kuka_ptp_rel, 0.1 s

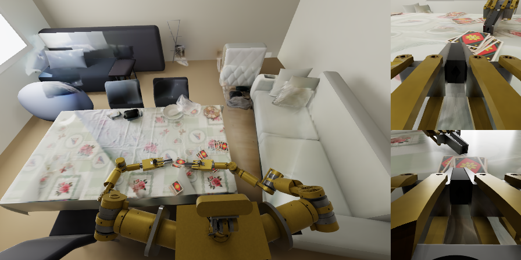R joints -64 84 53 -57 94 31 -82, 456 143 19, 24 91 -34, 96 -27 -4, 0. L joints 57 55 -64 -38 -130 70 111, 502 278 14, 25 -95 -20, -97 -25 -2, 0. Camera -111 80 1201, 62 -2 -79, -4 -100 -1

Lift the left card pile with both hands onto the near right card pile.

R: PTP_REL {A1 -0.12, A2 0.09, A3 0.08, A4 0.12, A5 0.09, A6 -0.01, A7 -0.26}
